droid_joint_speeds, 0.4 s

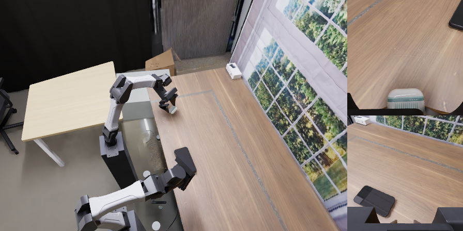R joints 8 71 65 -27 -14 -11, 354 -166 220, 76 36 -54, 44 -90 2, 28. L joints 28 118 89 -50 44 79, 419 370 57, 46 -55 -70, -81 -57 -8, 57. Camera 191 -502 1197, 16 57 -80, 96 -27 0

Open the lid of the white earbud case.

[0.24, 0.27, -0.05, 0.47, -0.37, -0.27, 0.62, -0.29, -0.30, -0.52, 0.40, 0.41, 0.20, 0.78]
